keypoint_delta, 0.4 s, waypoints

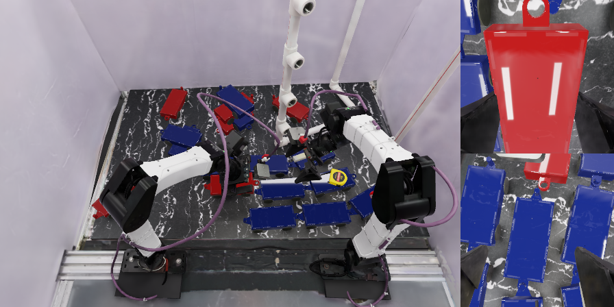R 156 772 434, -83 54 -17, -19 1 98, 91. L -28 865 424, 39 92 9, 3 8 -100, 71. Camera 939, -4 84 53, 100 5 0

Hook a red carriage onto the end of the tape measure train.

R500500500501500496499500504 L500515497499496502504503478
